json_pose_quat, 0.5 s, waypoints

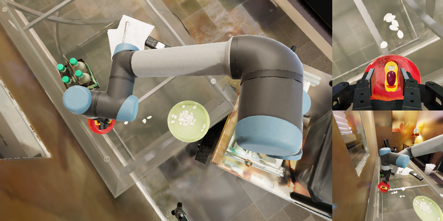R 604 319 118, 0 -1 -100, -56 83 0, 34. Camera 335 338 975, 7 -15 -99, -91 -42 0
{"arm": {"position": [0.604, 0.319, 0.118], "rotation": [0.004, 0.295, -0.955, 0.004], "gripper": 0.034}}

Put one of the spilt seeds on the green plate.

{"arm": {"position": [0.579, 0.291, 0.046], "rotation": [0.001, 0.286, -0.958, 0.000]}}
